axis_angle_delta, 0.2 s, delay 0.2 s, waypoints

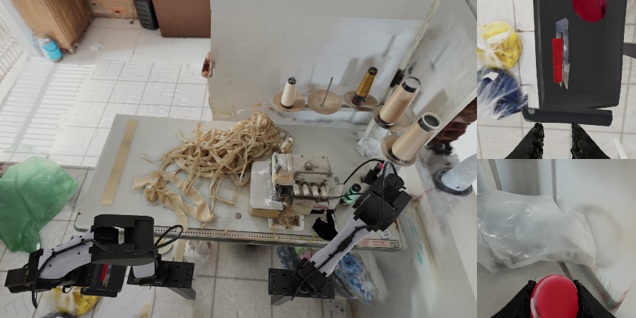R 442 -559 48, 90 -34 -28, -36 -93 -1, 26. L -22 445 76, 18 9 -98, -1 -100 -10, 21. Camera -136 -28 1000, 52 3 -86, 7 -100 1

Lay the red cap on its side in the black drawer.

right position: -0.2 0.0 0.5; rotation: -0.18 -0.97 0.15 0.6; gripper: 0.0
left position: 0.2 0.0 0.1; rotation: 0.59 0.57 0.56 0.4; gripper: 2.1
